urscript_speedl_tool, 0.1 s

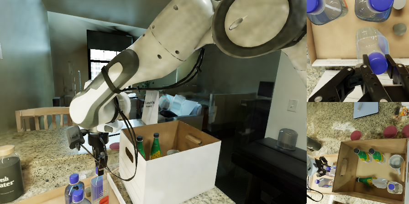R -194 377 515, 0 100 -1, -56 1 83, 30. Camera 549, 1 19 98, 100 -4 0

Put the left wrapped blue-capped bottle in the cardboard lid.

speedl(in_tool([0.003, 0.007, 0.006, -0.04, 0.04, 0.01]), a=5)
rq_move(238)
